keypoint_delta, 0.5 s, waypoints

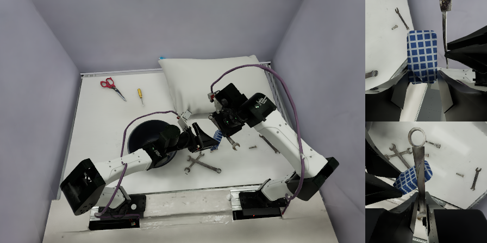R 158 717 336, -19 94 30, 84 0 54, 14. L 109 764 310, 90 23 36, 29 -95 -12, 52. Camera 969, -1 88 47, 100 1 0

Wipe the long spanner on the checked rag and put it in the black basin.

R502491496510499507487499492 L515495496493540490517462481
